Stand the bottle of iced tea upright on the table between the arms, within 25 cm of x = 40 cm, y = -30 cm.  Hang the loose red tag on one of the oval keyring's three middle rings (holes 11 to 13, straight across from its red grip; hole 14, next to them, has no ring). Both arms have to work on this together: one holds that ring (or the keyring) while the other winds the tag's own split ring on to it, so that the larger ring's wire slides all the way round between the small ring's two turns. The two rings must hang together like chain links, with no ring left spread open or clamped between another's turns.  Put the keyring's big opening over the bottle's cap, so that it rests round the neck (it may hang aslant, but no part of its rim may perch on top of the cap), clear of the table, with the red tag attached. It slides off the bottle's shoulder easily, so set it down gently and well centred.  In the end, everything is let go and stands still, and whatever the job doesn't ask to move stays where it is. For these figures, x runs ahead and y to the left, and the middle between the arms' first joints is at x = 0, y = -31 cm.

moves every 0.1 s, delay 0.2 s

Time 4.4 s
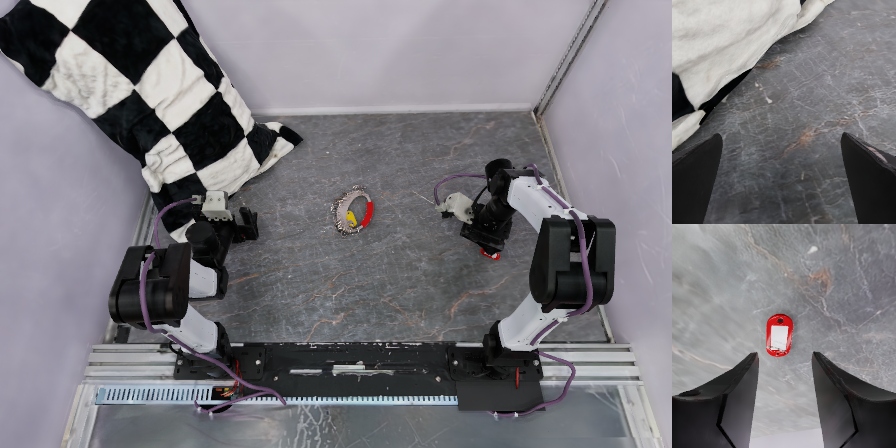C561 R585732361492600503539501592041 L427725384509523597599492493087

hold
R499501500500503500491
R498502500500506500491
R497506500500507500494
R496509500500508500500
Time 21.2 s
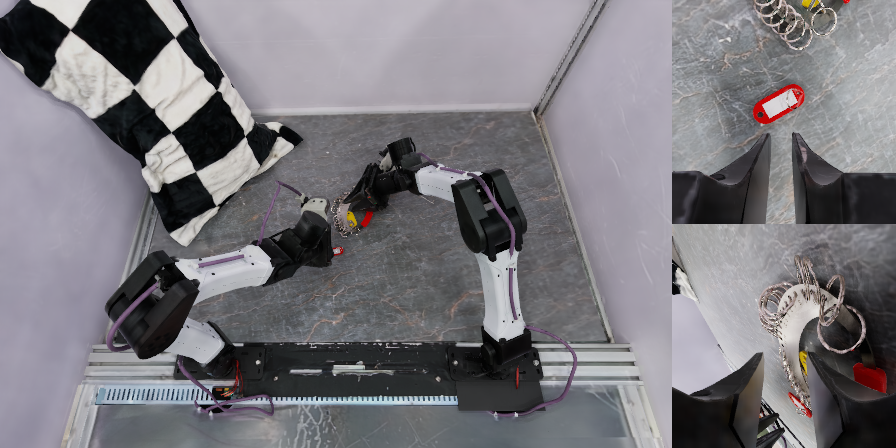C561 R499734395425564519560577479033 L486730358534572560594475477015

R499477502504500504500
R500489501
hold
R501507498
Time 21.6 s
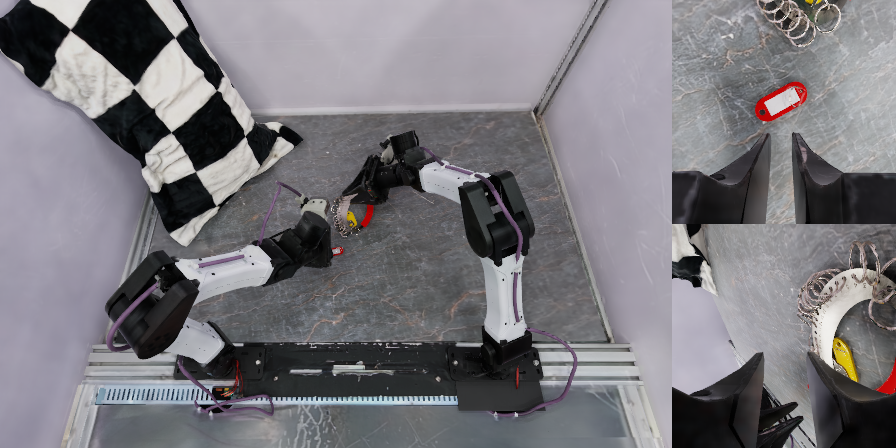C561 R498725396422558522556581483033 L485730357533573560594476477015

R500507498
R500506499
R500505500
R500505500
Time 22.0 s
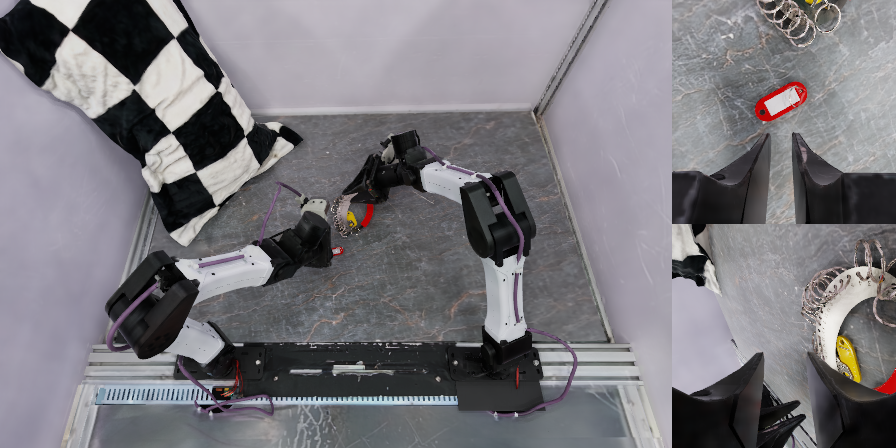C561 R498725396422558522556581483033 L485730357533573560594475477015

R500505500
R500505500
R500505500
R500504500
R500504500 L502501502
R500504500 L503502503
R500504500 L507504505
R500504500 L509505506
R500503500 L509503506501499499500
L509502507
L508501508502498498500
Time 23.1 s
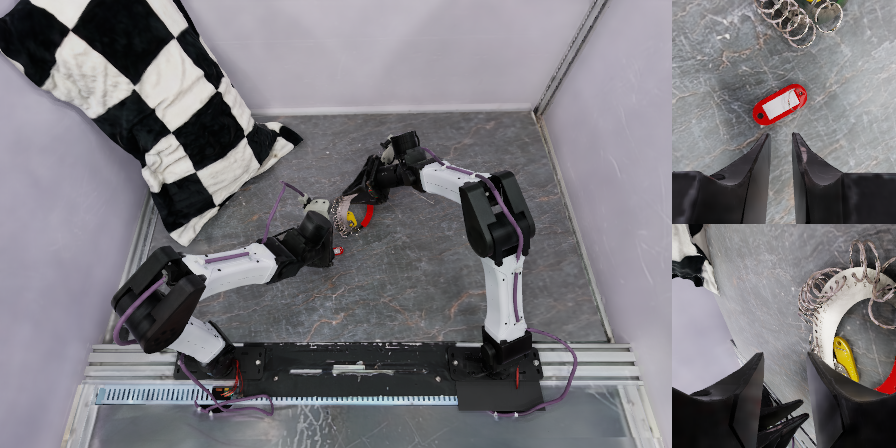C561 R498726396422558522556581483033 L487732358532574559595477477015

L507501509502498498500
L507502509502499498500
L506502509502499498500
L505501508502499498500
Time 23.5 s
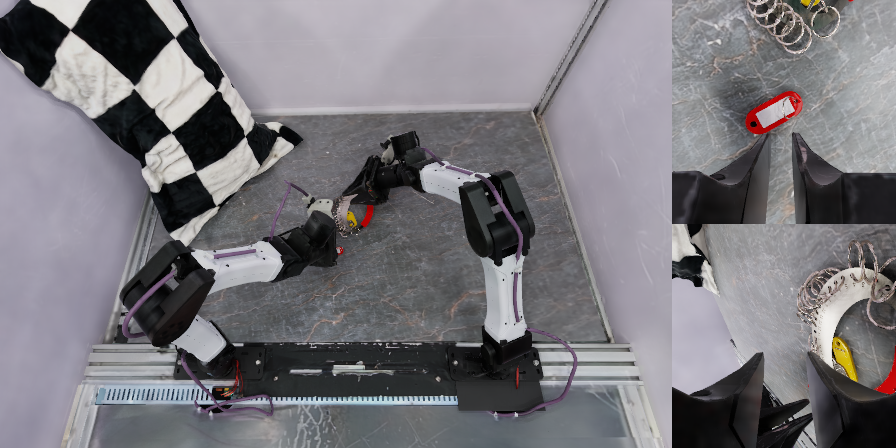C561 R498726396422559522556581482033 L488733359532574559595477478015

L504500508502499498500
L504499507502499498500
L503498507502499498500
L502498506502499498500
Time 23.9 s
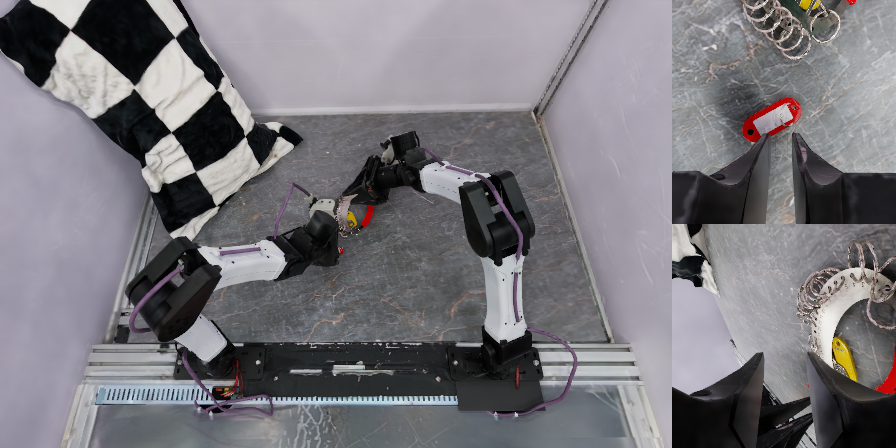C561 R498726396422559522556581482033 L489735360532574559595477478015

L502498505
L502498505
L501498505
L501499504
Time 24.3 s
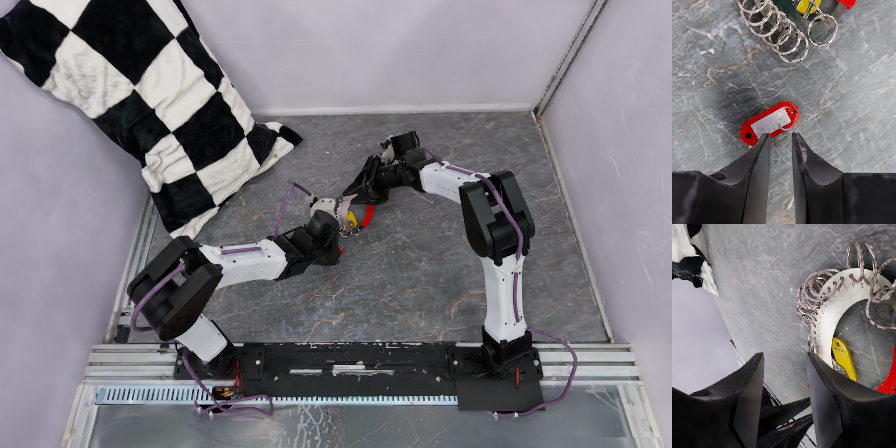C561 R498726396422559522556581482033 L490735360532574559595476478015

L500499503
hold
hold
hold
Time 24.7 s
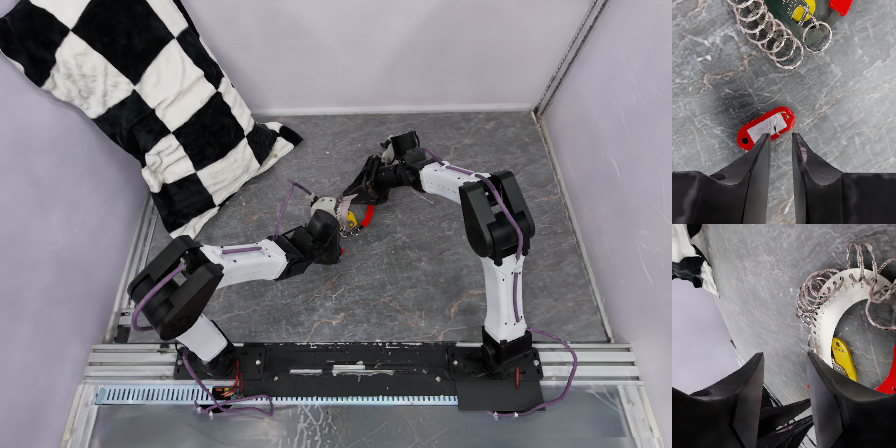C561 R498726396422559522556581482033 L491734361533573560594475478015

L498501499
L498501499
L499501499
L499501499
L499502499
L499501499
L499502500
L498503502
L499505503
L499505505
L501504505
L502502505
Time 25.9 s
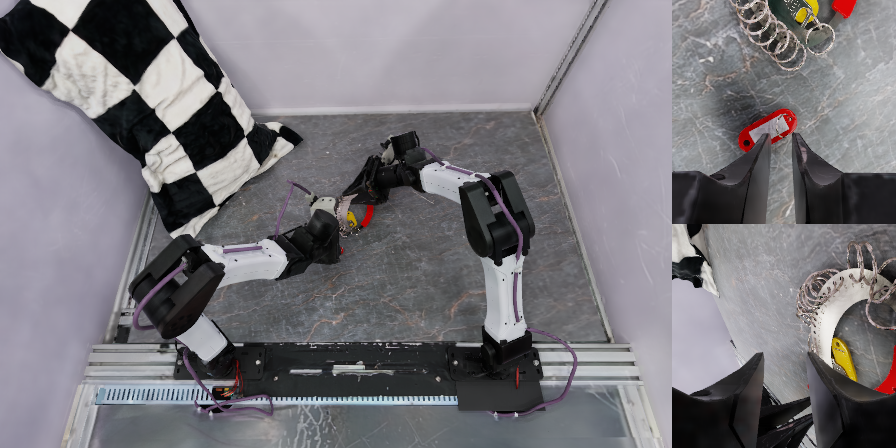C561 R498726396422559522556581482033 L490735361533573560595476478015

L503501503
L502501502
L501501501
L501501501
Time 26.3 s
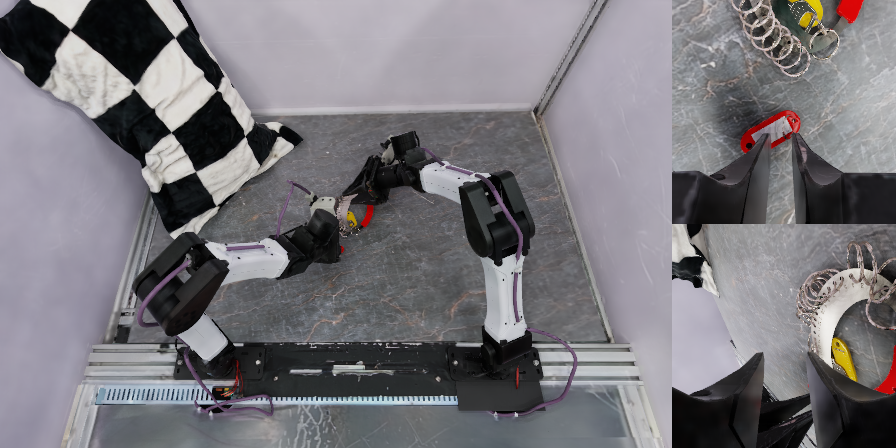C561 R498726396422559522556581482033 L490736363533573561595475479015

hold
hold
hold
hold
hold
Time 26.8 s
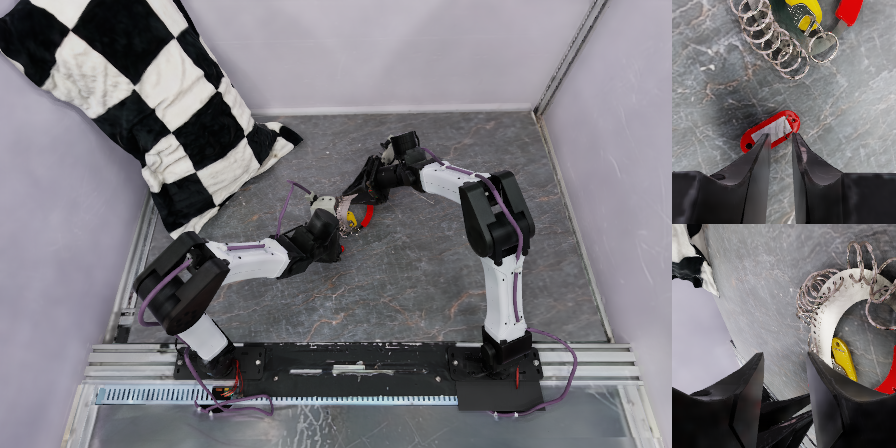C561 R498726396422559522556581482033 L491736363533572561595475479015

hold
hold
hold
L501500499500499500500
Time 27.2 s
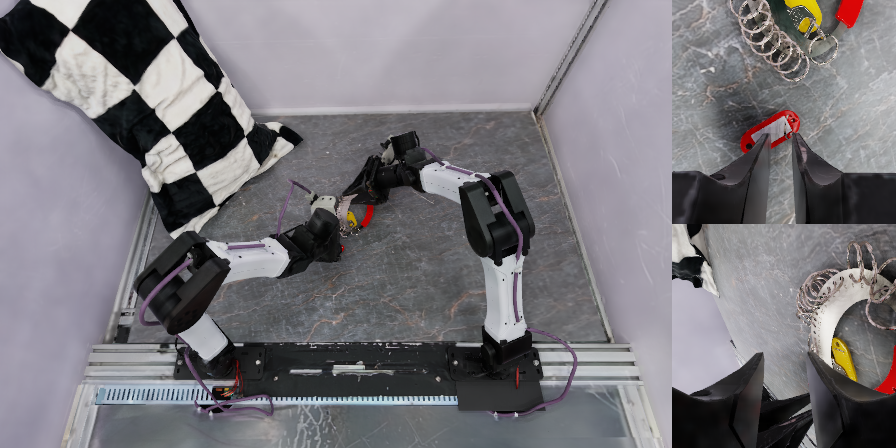C561 R498726396422559522556581482033 L491736363533572561594475479015

L502500499500498500500
L504499499500496500500
L506499500499495500500
L505500501499495500500
L504501500500496501500
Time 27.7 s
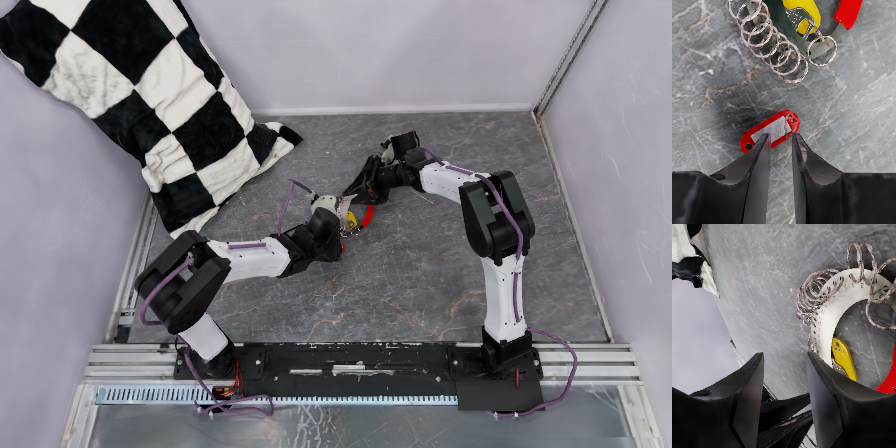C561 R498726396422559522556581482033 L491736364533572561595475479015

L501501499500497501500
L500501498
L500501497
L500501497
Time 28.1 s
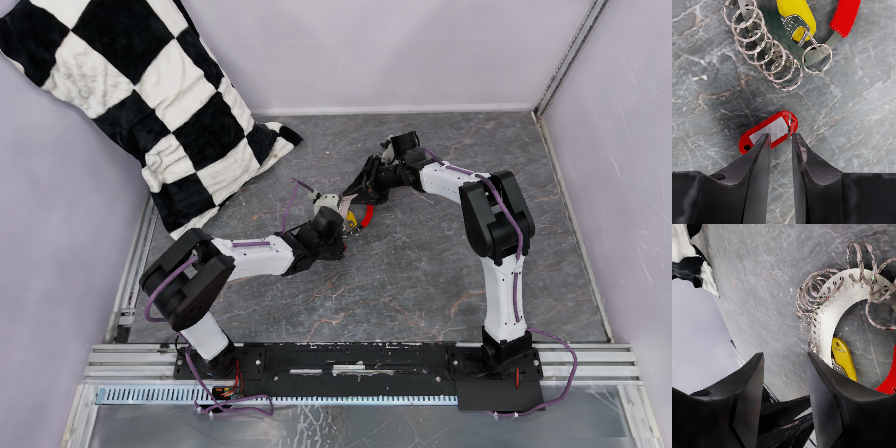C561 R498726396422559522556581482033 L492736364532572561595475481015

L500501497
L500501498
L499501498
L498501499
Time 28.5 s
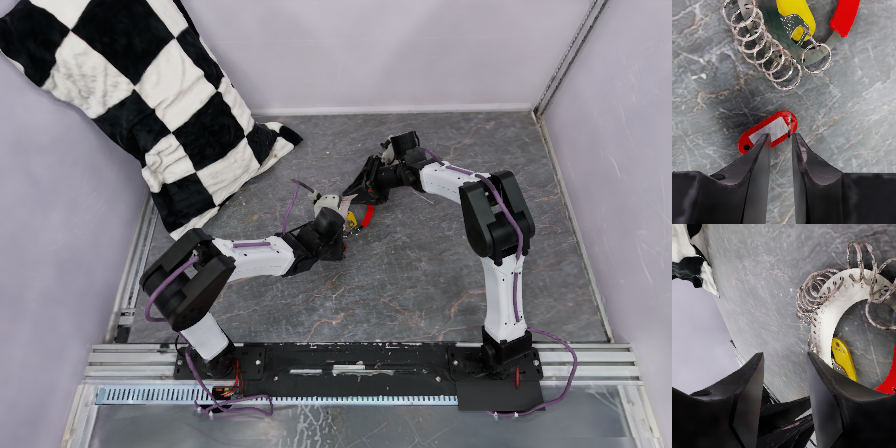C561 R498726396422559522556581482033 L493736364531572562595475481015

L498501499
hold
hold
hold
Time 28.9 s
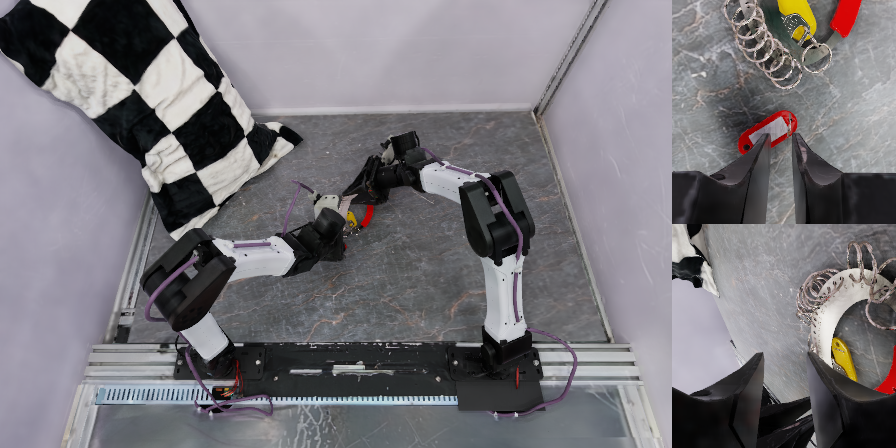C561 R498726396422559522556581482033 L493736364530572562595475483015

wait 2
L499499500
L499497500
L501497502
L503496503
L505496504
L506496505
L506496506
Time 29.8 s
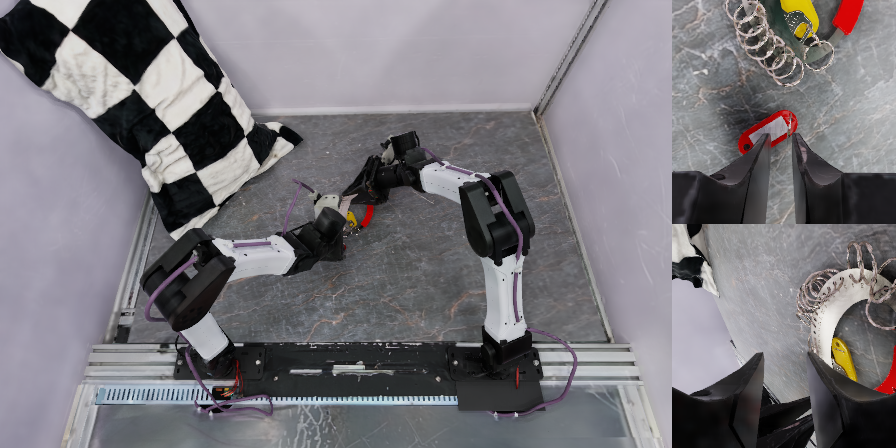C561 R498726396422559522556581482033 L492736364529574561596476483015

L506496505
L505496505
L505496504
L505496504
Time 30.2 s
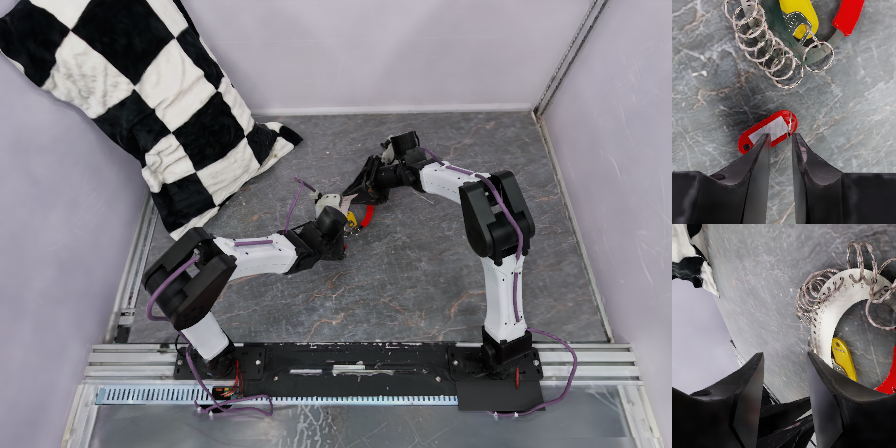C561 R498726396422559522556581482033 L493736364529574561596477483015

L505496504
L505496504
L504496503
L503496503
L503496503
L502497503
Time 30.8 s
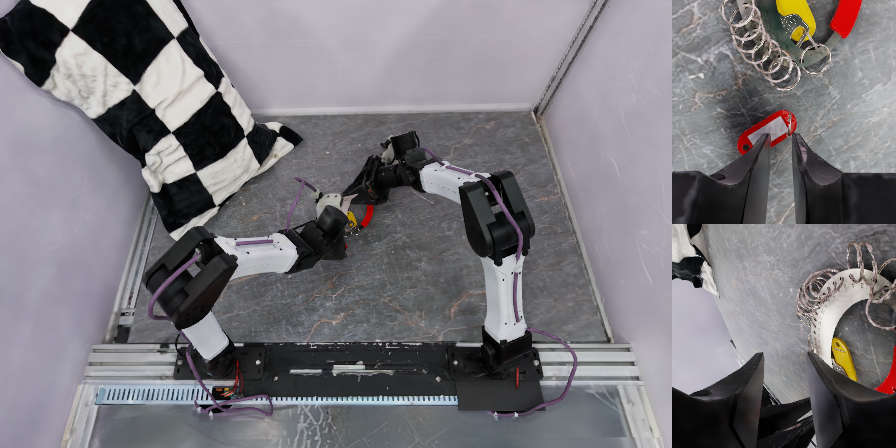C561 R498726396422559522556581482033 L493736364529574561596477483015

L502497502
L501498502
hold
hold
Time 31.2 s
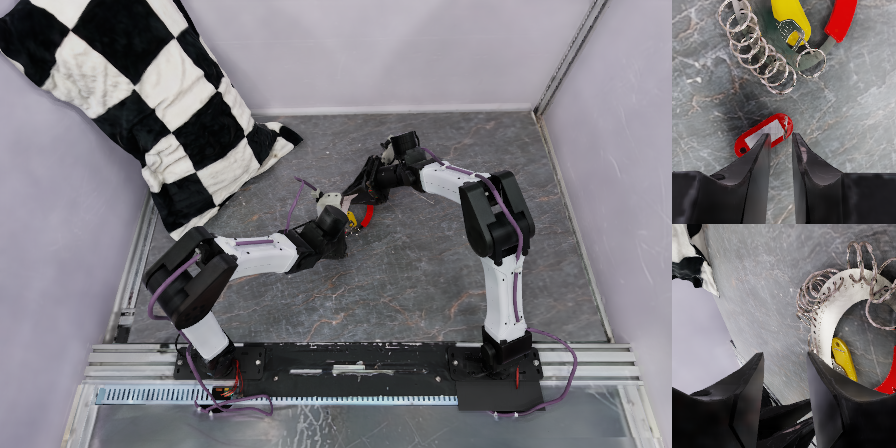C561 R498726396422559522556581482033 L494735365530573562595476483015

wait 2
L500500500
L501500501
L502501501
L502501501
L502502501
L501503500
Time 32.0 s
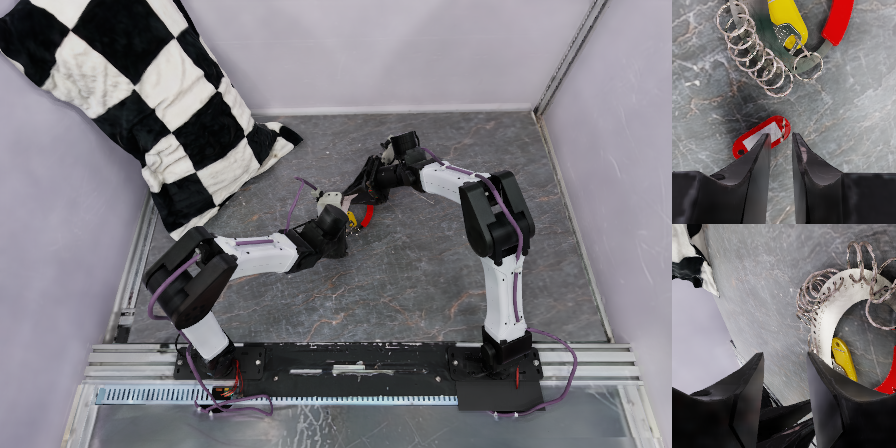C561 R498726396422559522556581482033 L494735365530572562595475483015

L501502500
hold
hold
L500502499
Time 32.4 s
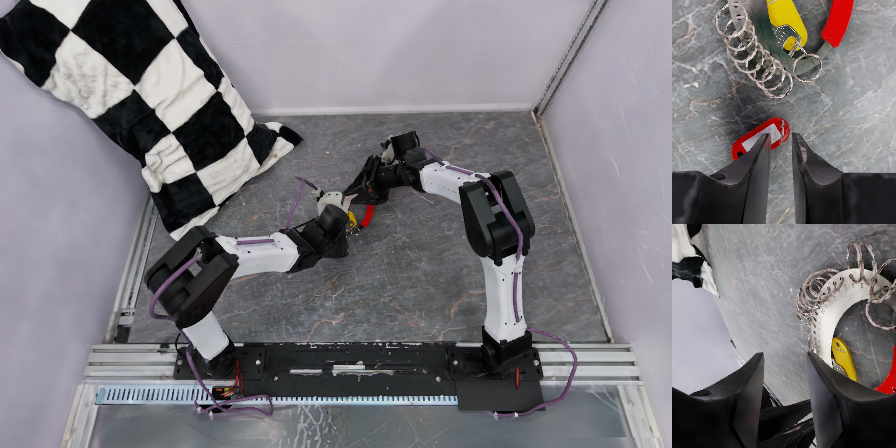C561 R498726396422559522556581482033 L494735366530573562595476483015

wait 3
L500501499500500500495
L500502499500500500495
L500502499500500500493
L499502499500500500494
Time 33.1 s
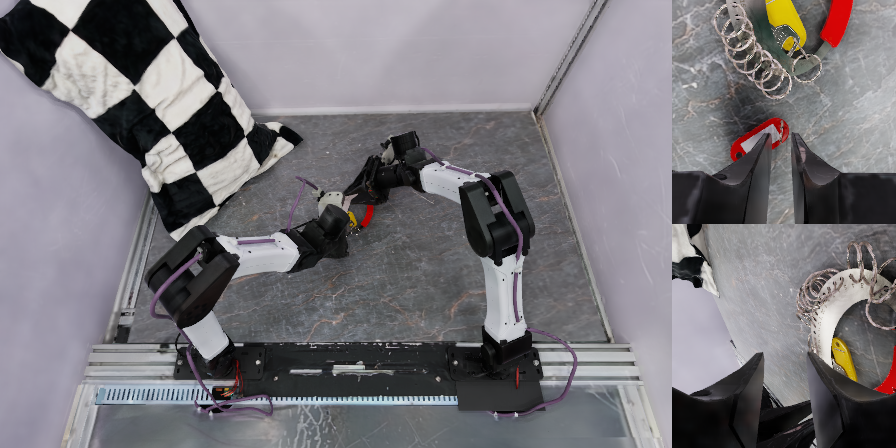C561 R498726396422559522556581482033 L495735366530573562595476482012

L499502499499500500495
L498502499
L498502499
L498502499
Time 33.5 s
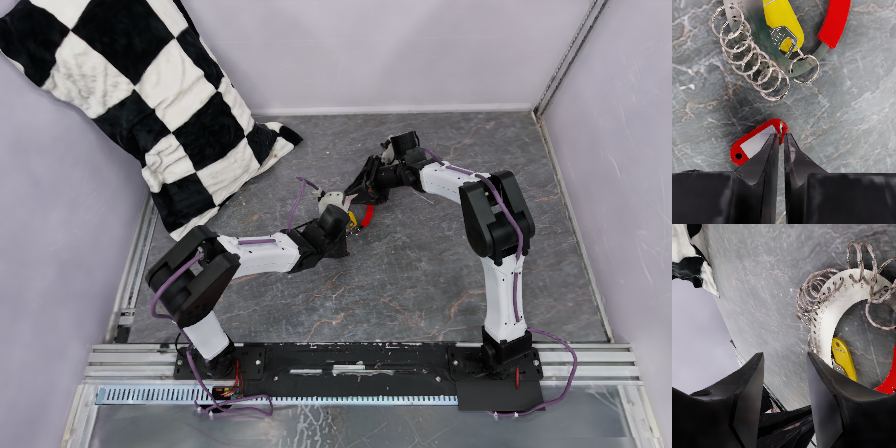C561 R498726396422559522556581482033 L495735366530572562595475482003

L498502499499500500504
L499502499
L499502498
L499502498
L499502498
L500502498
L500502498
L500502498
L499502498
L499502499
L499502499
L499502499
L499501499
L499502499
L499502499
L499501499500500501490
L499501499
L499501499
L498501499
L498501499
L498501499
L498501499
L498501499
L498501499
L498501499
L498501500
L498501500
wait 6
R500499500500500500468 L498498499
R500500500500500500468 L497495499
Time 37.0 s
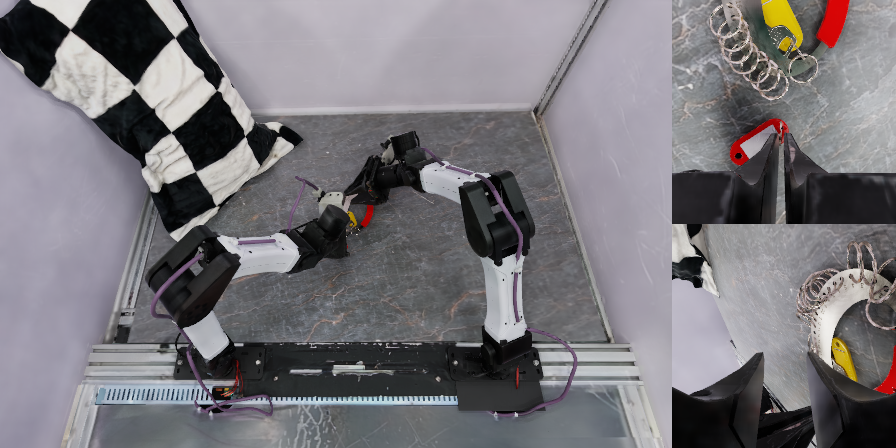C561 R498726396422559522556581482033 L495735366531572562595475482003

R500500500500500500480 L494488501499500501498
L491482502498500501498
L486477510495502503498
L485472520493504504498
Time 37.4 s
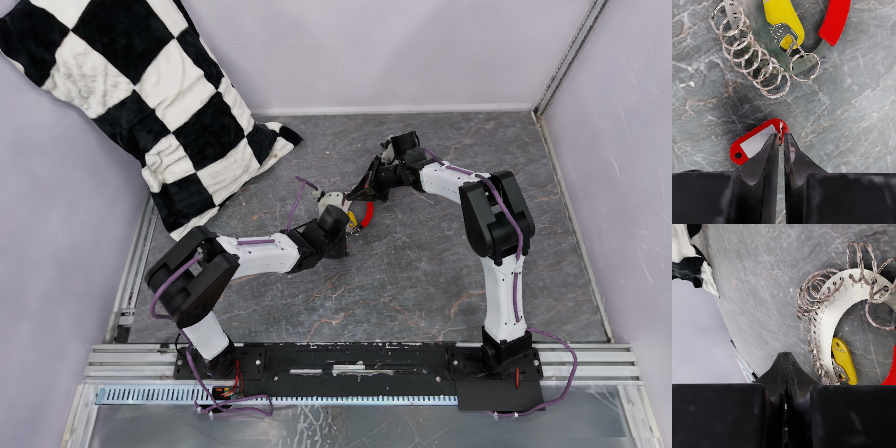C561 R498726396422559522556581482000 L494735365530573561595476482003

L485470532490508505498
L486470538488511506498
R500501500 L486480539485514508498
R499501501500501500500 L484490535482515510498
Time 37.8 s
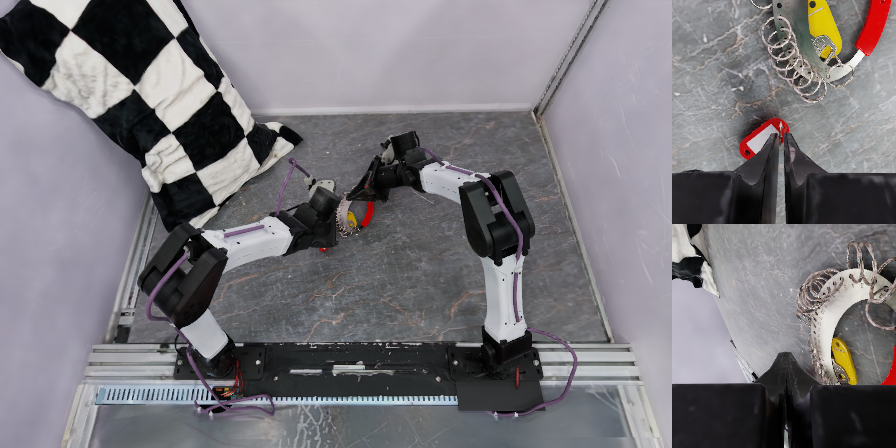C561 R498726396422559522556581482000 L487730371524580554597481485003

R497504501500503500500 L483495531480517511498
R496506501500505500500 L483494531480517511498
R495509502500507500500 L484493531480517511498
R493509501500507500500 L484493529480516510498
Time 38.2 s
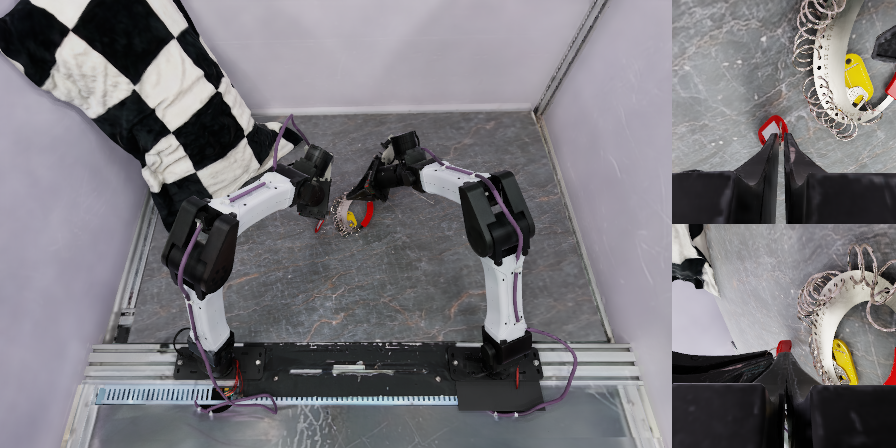C561 R498726396422558523556581482000 L480729384518591537597489480003

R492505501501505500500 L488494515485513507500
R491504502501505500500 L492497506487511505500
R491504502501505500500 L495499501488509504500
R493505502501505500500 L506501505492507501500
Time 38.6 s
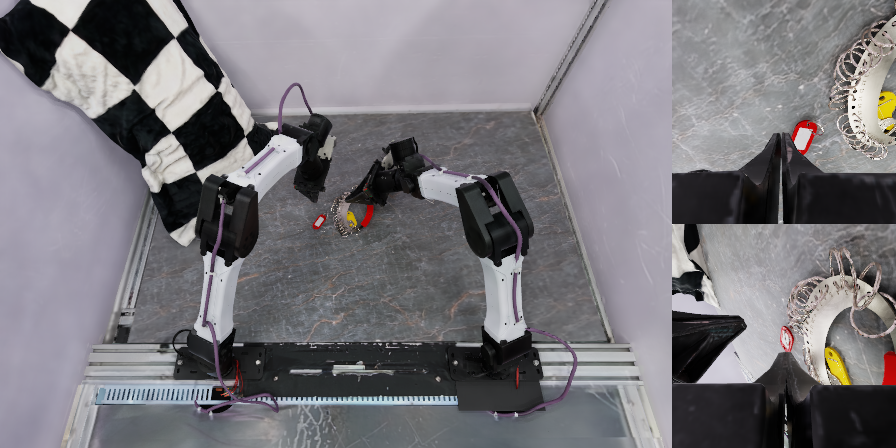C561 R498729396424559527555581478000 L476729395511597520596496471000

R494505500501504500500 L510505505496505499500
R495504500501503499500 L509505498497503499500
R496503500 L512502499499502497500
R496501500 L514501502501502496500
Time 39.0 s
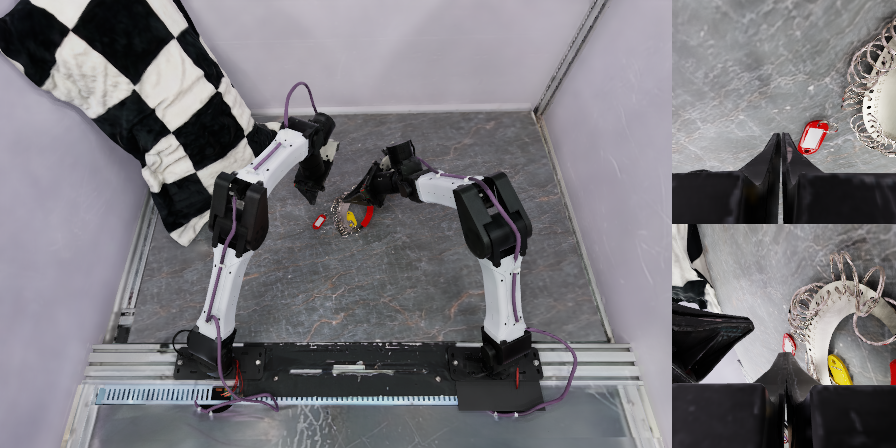C561 R496730397425559530554581476000 L475732396506599510594497467000

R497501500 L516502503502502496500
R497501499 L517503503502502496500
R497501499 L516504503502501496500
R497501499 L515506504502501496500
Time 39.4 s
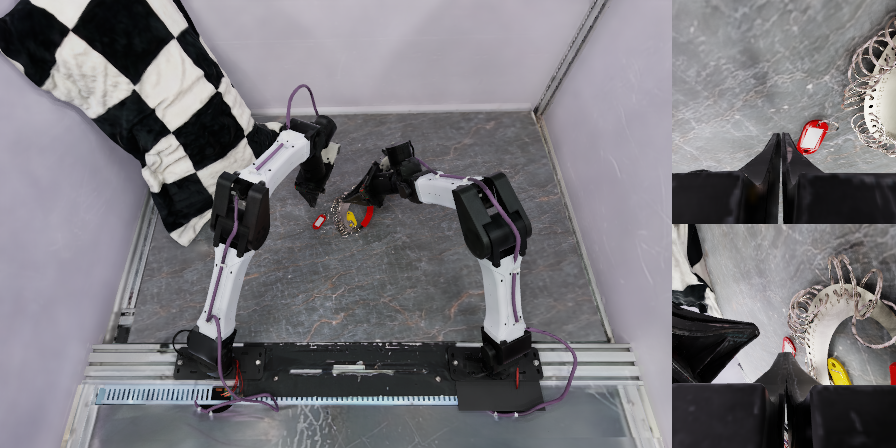C561 R496731397426559531554581475000 L476733394505600508594498466000

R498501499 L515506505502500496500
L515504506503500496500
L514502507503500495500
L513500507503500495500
